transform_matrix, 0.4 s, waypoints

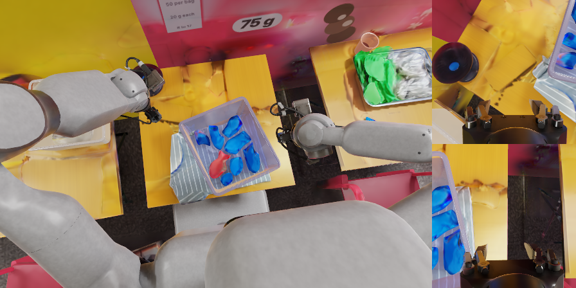R 332 -267 223, 22 -11 -97, 6 -99 12, 64. L 487 200 247, 20 0 -98, -83 -54 -17, 68. Camera 127 26 1129, 23 -3 -97, -15 -99 0
right matrix: 0.974 0.055 0.219 0.332 0.081 -0.991 -0.110 -0.267 0.211 0.125 -0.970 0.223; gripper: 0.064
left matrix: 0.528 -0.825 0.200 0.487 -0.842 -0.540 -0.002 0.200 0.110 -0.168 -0.980 0.247; gripper: 0.068

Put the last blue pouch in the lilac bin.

right matrix: 0.985 0.098 0.140 0.359 0.108 -0.992 -0.064 -0.425 0.133 0.078 -0.988 0.176; gripper: 0.065
left matrix: 0.527 -0.826 0.200 0.487 -0.843 -0.538 -0.001 0.200 0.109 -0.168 -0.980 0.247; gripper: 0.069
